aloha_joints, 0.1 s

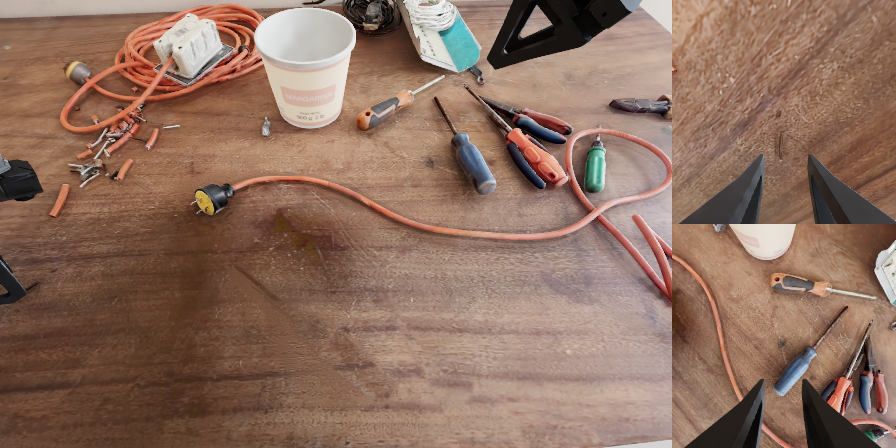R joints -104 51 92 -122 -101 -23 68, 502 -139 179, 28 32 -91, 75 -67 0, 28. L joints 96 -96 -110 130 80 -6 -80, 323 376 33, -1 0 -100, -66 -75 1, 34. Torso joints 140. Base. Camera 219 26 340, 50 -1 -87, 0 -100 0
[1.681, -1.680, -1.925, 2.273, 1.390, -0.106, -1.399, 0.34, -1.814, 0.891, 1.611, -2.137, -1.759, -0.406, 1.181, 0.28, 0.140, 0.000, 0.000, 0.000]

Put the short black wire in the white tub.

[1.681, -1.689, -1.925, 2.273, 1.388, -0.112, -1.400, 0.35, -1.814, 0.891, 1.611, -2.137, -1.759, -0.406, 1.181, 0.30, 0.140, 0.000, 0.000, 0.000]
